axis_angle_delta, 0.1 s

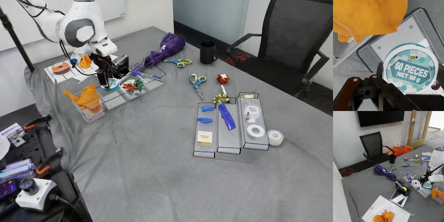R 486 83 90, 0 0 -100, 58 81 0, 76. Camera 265 -723 632, 39 62 -68, 81 -58 -6

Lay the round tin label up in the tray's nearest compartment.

position: 0.1 0.1 -2.2; rotation: 0.75 0.61 0.26 0.1; gripper: 3.6
